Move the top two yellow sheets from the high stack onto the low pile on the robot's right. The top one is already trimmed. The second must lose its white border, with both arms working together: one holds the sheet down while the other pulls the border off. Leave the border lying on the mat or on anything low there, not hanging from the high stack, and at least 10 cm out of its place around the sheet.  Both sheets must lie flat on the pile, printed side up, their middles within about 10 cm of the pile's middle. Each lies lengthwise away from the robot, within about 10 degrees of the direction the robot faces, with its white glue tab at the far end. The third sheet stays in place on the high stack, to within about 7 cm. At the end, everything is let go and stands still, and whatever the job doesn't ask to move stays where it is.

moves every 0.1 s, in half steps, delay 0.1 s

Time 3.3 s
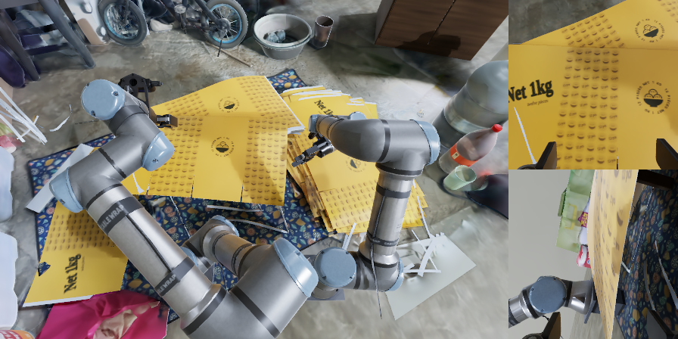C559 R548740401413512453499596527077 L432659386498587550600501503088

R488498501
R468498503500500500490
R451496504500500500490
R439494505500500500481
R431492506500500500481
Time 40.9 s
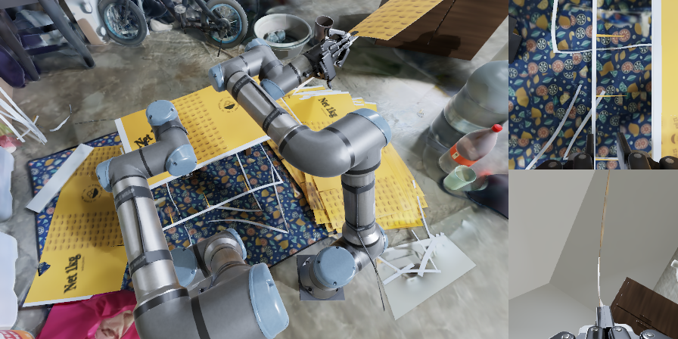C559 R588617444587470539543585471002 L448704369500600500457500590024

R585482471512576523498
R583490469514578525498
R569496474512566523498
R554500477508552519498
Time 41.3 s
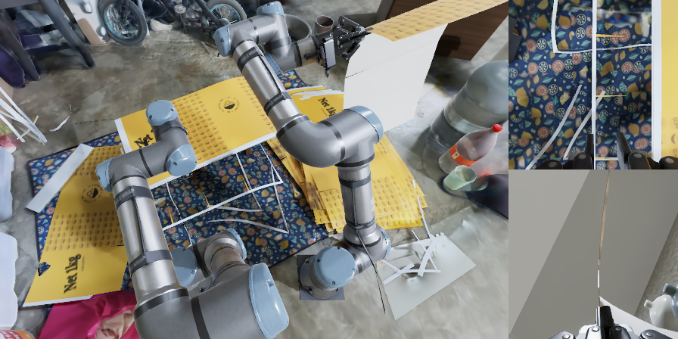C559 R596615442596476513527590465002 L448704369500600500457500590024

R536502483505534512498
R523502488503520508498
R513500491502512504498
R509500493502506502498
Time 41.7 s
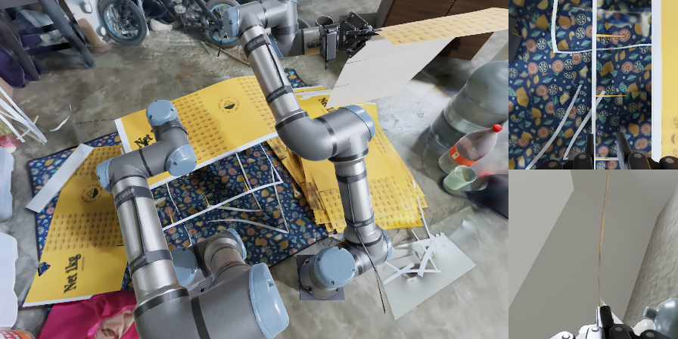C559 R601615440598482496515592464002 L448704369500600500457500590024

R506498495
R505498494
R504498496
hold
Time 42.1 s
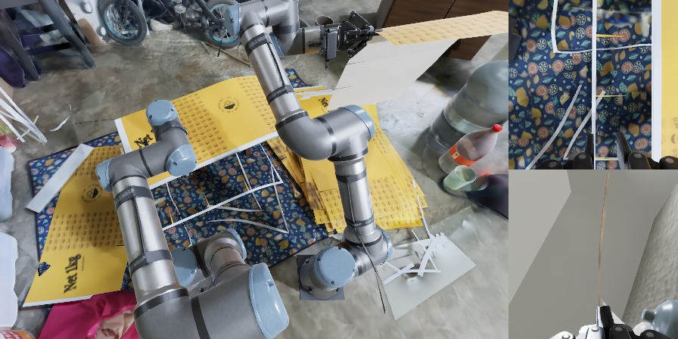C559 R602615440598483495514592464002 L448704369500600500457500590024

hold
hold
R494514501504500500498
R488526503510500501498
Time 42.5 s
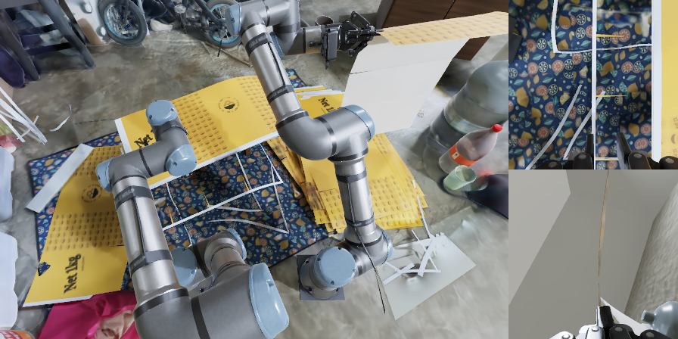C559 R602615439598483494514592465002 L448704369500600500457500590024

R472566504528498506498
R460598502541496510498
R453628486549496512498
R450650470551496514498
